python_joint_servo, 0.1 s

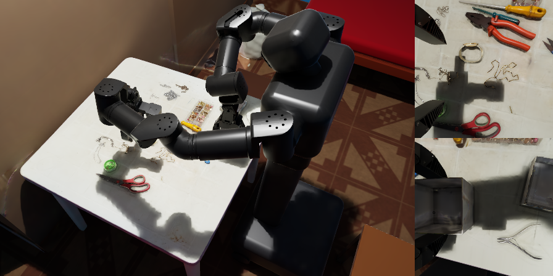R joints -88 -7 105 -112 77 -75 26, 227 11 36, 0 1 -100, -98 -18 0, 84. L joints -82 25 -78 -39 -25 -65 -77, 546 208 114, 0 0 -100, -18 98 0, 93. Camera -81 794 1232, 27 -51 -82, -89 -46 0
right.servo_j([-1.538, -0.120, 1.837, -1.953, 1.343, -1.303, 0.452])
right.gripper.move(0.084)
left.servo_j([-1.430, 0.429, -1.367, -0.687, -0.428, -1.142, -1.350])
left.gripper.move(0.093)

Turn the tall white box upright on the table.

right.servo_j([-1.540, -0.119, 1.837, -1.953, 1.343, -1.303, 0.451])
right.gripper.move(0.075)
